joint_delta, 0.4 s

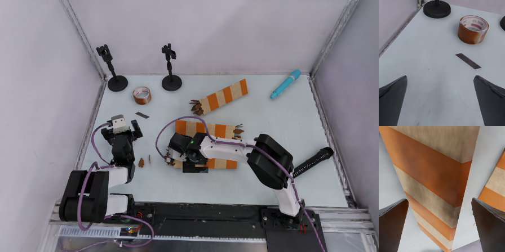R joints 63 117 85 -47 17 -29, 239 13 43, 35 2 -94, 94 0 35, 85. L joints -1 73 9 58 -21 -3, 336 355 128, 94 33 -8, 33 -94 3, 86. Camera -184 21 963, 53 6 -85, 4 -100 -4

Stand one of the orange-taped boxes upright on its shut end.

R500514468526498495501
